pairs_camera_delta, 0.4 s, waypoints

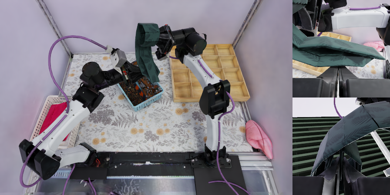R 12 -216 636, -94 25 -24, 31 92 -25, 4. L -3 -101 681, 94 -35 4, 32 81 -50, 0. Camera 960, -2 -50 -87

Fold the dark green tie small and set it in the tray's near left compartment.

R: grip=-4 | L: position x=+11 y=-24 z=-60 rotation rx=+1.2 ry=-0.6 rz=-1.3
